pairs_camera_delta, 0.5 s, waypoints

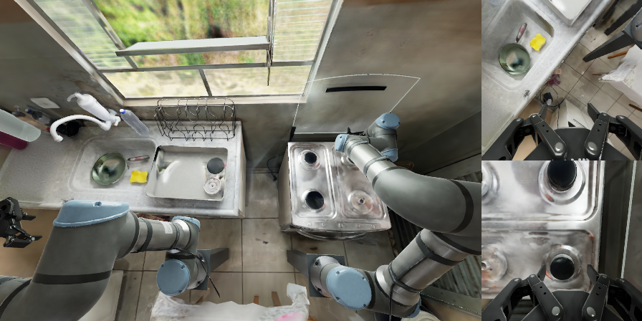R 612 -41 1044, 8 37 93, 4 -93 37, 87. L -769 254 723, 8 37 92, 61 71 -34, 88. Camera 1083, -8 -37 -93

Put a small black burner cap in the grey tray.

R: position x=+27 y=+13 z=+0 rotation rx=+0.0 ry=+0.1 rz=+0.0 grip=+1 | L: position x=+0 y=+0 z=+0
